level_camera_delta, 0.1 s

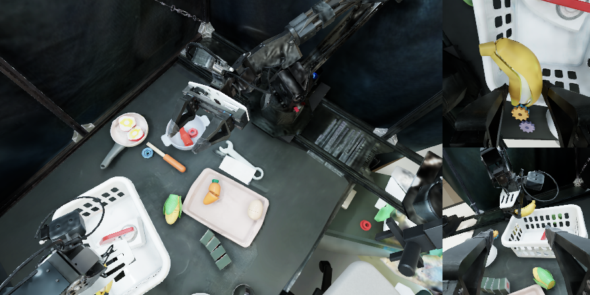R -69 415 192, -63 2 -78, -74 29 60, 59. L -241 554 -60, -21 97 -12, 80 24 54, 35. Camera 707, 0 92 39, 100 0 0

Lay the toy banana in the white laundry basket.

R500500500500500500501 L499508499499500501489
